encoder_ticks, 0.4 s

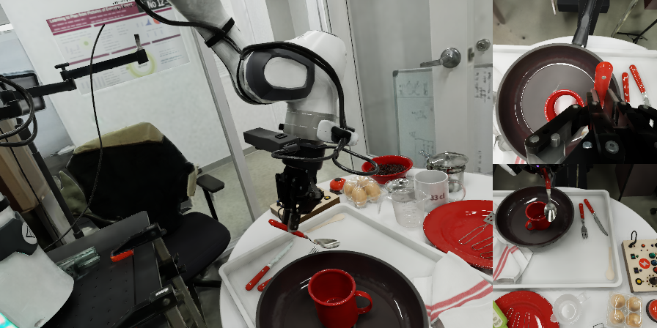R joints 15 40 -18 -119 14 129 -14, 445 -34 226, -45 1 -89, 0 100 1, 15. Camera 240 -475 551, 31 88 -35, 87 -41 -27
2221,2498,1838,695,2210,3520,1886,15

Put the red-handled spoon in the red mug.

2192,2537,1822,765,2165,3405,1870,0
